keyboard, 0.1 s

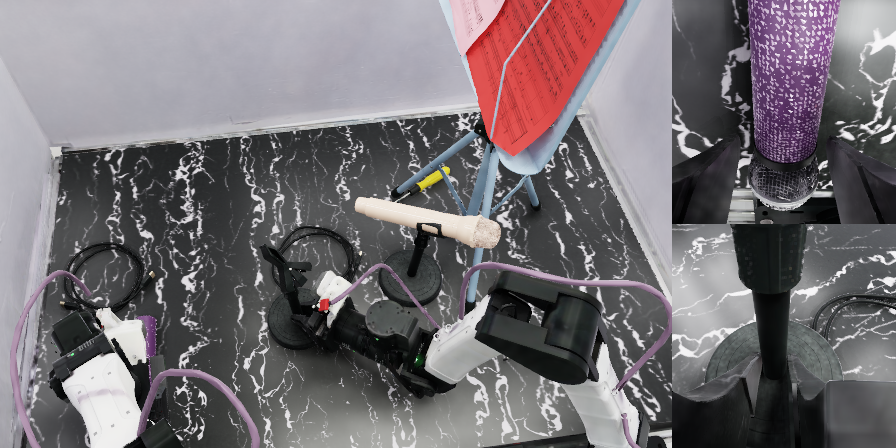R -53 941 473, -85 13 51, 49 -13 86, 17. L -293 959 293, -2 98 19, 98 -1 20, 61. Camera 991, 0 82 57, 100 -1 0

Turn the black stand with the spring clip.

R> x17 L> r16 s1 z2
